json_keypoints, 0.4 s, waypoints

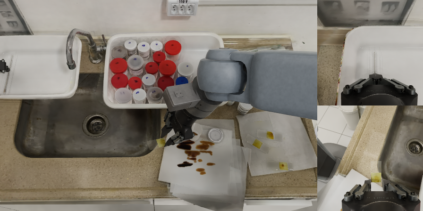R 369 -14 99, -13 35 -93, 94 34 -1, 24. L 650 501 21, 46 0 -89, 1 -100 0, 1. Camera 121 6 836, 43 -1 -90, -1 -100 0
{"right": {"points": [385.2, -55.5, 210.6, 348.4, -21.0, 99.5, 390.0, -6.1, 99.2]}, "left": {"points": [594.8, 500.4, 128.0, 649.6, 490.1, 21.2, 649.5, 511.4, 21.2]}}

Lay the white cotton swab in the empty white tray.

{"right": {"points": [384.9, -55.6, 210.7, 353.1, -19.2, 99.6, 385.1, -7.7, 99.4]}, "left": {"points": [595.3, 500.9, 131.3, 650.3, 480.3, 24.6, 650.1, 522.3, 24.6]}}
